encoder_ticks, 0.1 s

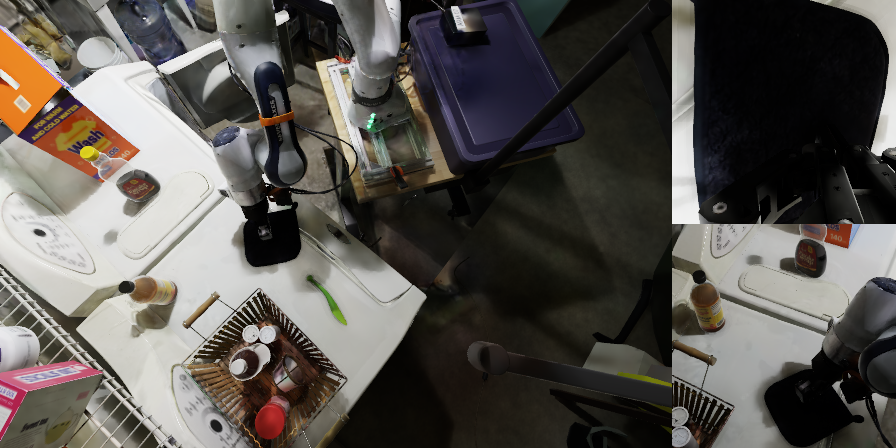R joints -19 33 53 -138 9 173 14, 423 378 17, -1 49 -87, -6 87 49, 0. Camera 289 637 930, -7 -26 -96, -96 26 0
1835,2421,2648,479,2151,4018,2210,0

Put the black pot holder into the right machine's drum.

1808,2436,2667,462,2148,4020,2189,0
